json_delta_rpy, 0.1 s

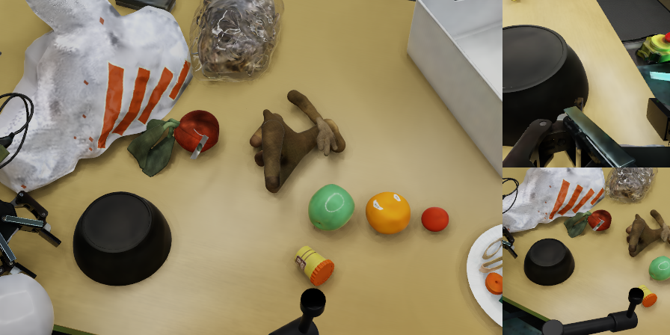R 233 39 57, -14 -85 -50, -99 16 0, 61. Camera -236 -450 1124, 56 17 -81, 28 -96 0

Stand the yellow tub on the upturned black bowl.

{"arm": {"position": {"x": 7.9, "y": -8.0, "z": 17.4}, "rotation": {"roll": 1.7, "pitch": -0.6, "yaw": -1.8}}}
